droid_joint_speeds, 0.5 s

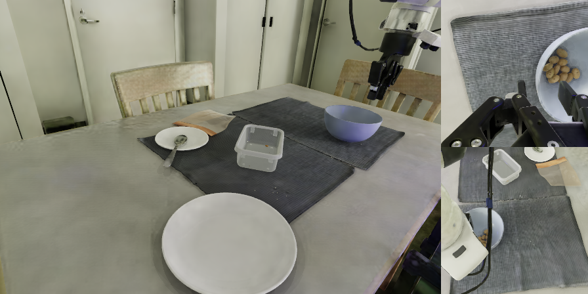R joints -17 22 -20 -122 21 138 -47, 457 -318 120, 1 12 -99, 10 99 12, 42. Camera 192 511 323, 66 -59 -47, -65 -76 5

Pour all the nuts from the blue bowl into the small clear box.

[-0.03, 0.05, 0.03, 0.04, 0.03, -0.03, -0.05, 0.52]
